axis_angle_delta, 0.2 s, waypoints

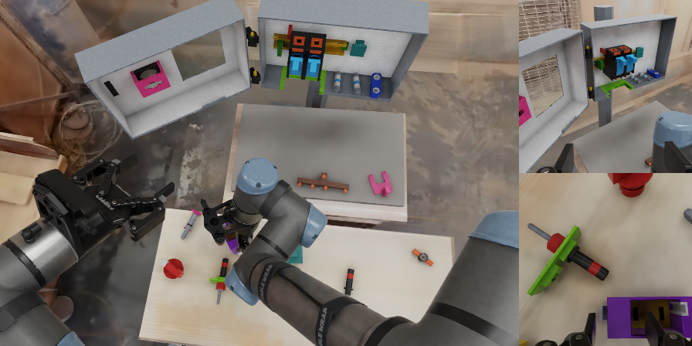R 411 179 825, -24 21 -95, 86 50 -11, 47. L 448 282 1214, 75 -52 -41, -57 -82 0, 80. Camera 247 80 1769, 35 5 -94, 5 -100 -3

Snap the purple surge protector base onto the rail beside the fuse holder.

right position: -0.5 0.3 -1.5; rotation: -0.02 0.90 0.45 0.3; gripper: 4.7
left position: 0.0 0.0 0.0; rotation: -0.64 0.72 -0.26 0.1; gripper: 8.0
